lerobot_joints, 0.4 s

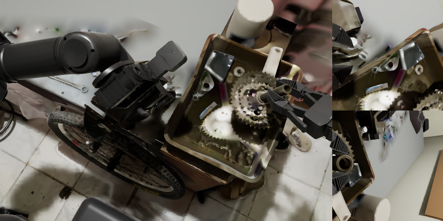R joints -92 -64 98 -81 -71 4 51, 581 -226 958, 34 84 -41, 93 -37 1, 29. L joints -74 31 -66 -101 134 57 77, 491 25 879, 47 -19 -86, -48 -87 -7, 30. Camera 233 -100 1569, 28 13 -95, 46 -89 1
{"right_j1.pos": -92.2, "right_j2.pos": -64.1, "right_j3.pos": 98.4, "right_j4.pos": -81.4, "right_j5.pos": -70.8, "right_j6.pos": 4.2, "right_j7.pos": 50.8, "right_grip.pos": 31, "left_j1.pos": -74.4, "left_j2.pos": 31.5, "left_j3.pos": -66.5, "left_j4.pos": -101.2, "left_j5.pos": 134.0, "left_j6.pos": 57.5, "left_j7.pos": 77.4, "left_grip.pos": 32}

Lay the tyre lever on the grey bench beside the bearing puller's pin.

{"right_j1.pos": -92.2, "right_j2.pos": -64.1, "right_j3.pos": 98.4, "right_j4.pos": -81.4, "right_j5.pos": -70.8, "right_j6.pos": 4.2, "right_j7.pos": 50.8, "right_grip.pos": 0, "left_j1.pos": -76.5, "left_j2.pos": 22.7, "left_j3.pos": -74.5, "left_j4.pos": -100.0, "left_j5.pos": 134.5, "left_j6.pos": 40.8, "left_j7.pos": 82.7, "left_grip.pos": 33}
